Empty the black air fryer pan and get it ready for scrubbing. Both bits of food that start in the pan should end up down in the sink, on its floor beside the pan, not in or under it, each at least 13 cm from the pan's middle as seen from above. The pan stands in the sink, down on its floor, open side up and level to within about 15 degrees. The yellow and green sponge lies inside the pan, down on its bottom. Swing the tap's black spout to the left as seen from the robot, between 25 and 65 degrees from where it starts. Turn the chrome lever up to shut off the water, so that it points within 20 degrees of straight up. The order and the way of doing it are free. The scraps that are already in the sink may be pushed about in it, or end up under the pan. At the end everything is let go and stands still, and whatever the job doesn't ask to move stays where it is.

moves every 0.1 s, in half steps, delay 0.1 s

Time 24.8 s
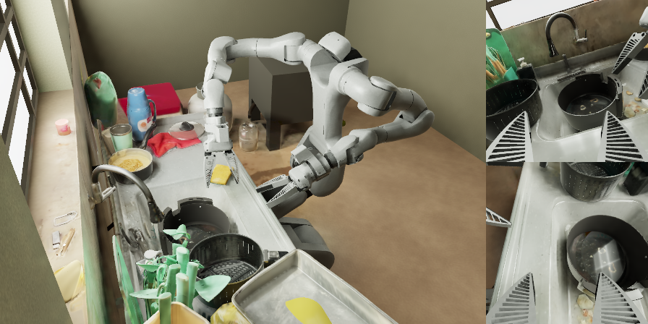C534 R476727552509586450404494473102e476656673 L509718521413536468476527593118e661681585

R487514642503546496500
R487520640503544496500
R488524638501542496500
R486526624500538498500
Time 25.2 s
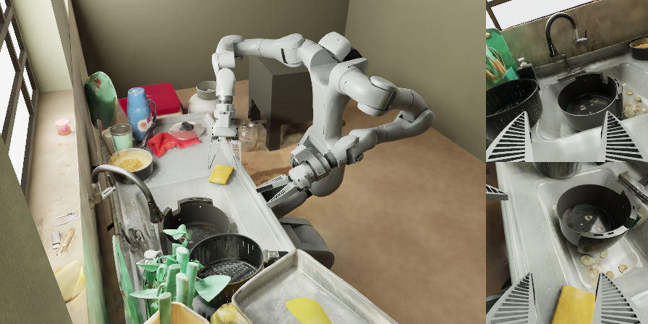C534 R475728579497586449400498504103e485661697 L509718521413536468476527593118e661681585

R487528611500536498500
R488520581500526500500
R491514559500518500500
R494508531500510500500
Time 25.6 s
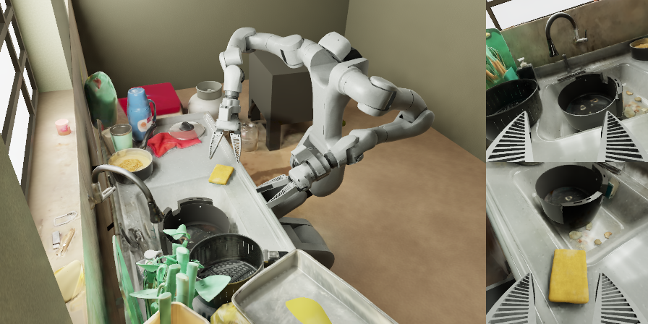C534 R474733597488586450403500524103e498660716 L509718521413536468476527593118e661681585

R495504513
R495500503
R496500501
R496500501
hold
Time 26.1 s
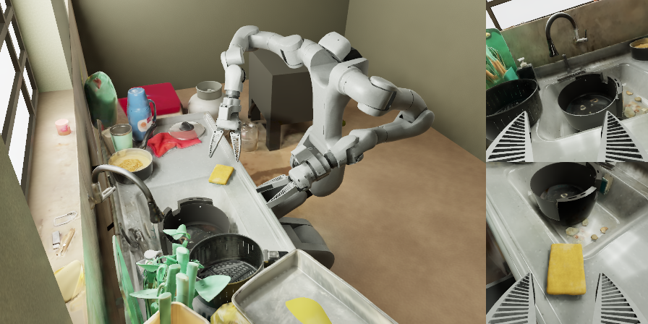C534 R474733600486586450404500527103e501659718 L509718521413536468476527593118e661681585

hold
hold
R496518489
R494534478
R495550471502502498500
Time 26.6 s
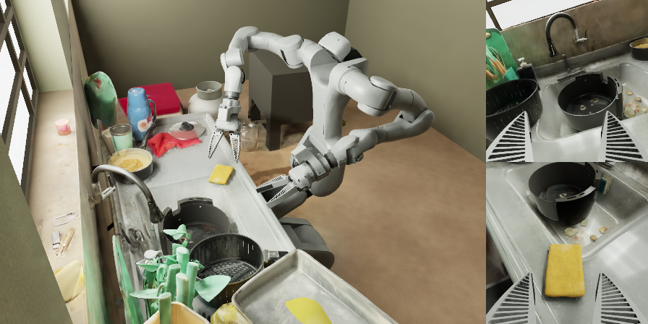C534 R473735599486586450404500527103e500660717 L509718521413536468476527593118e661681585

R494554466
R498544469
R498536479
R500520490500500500460
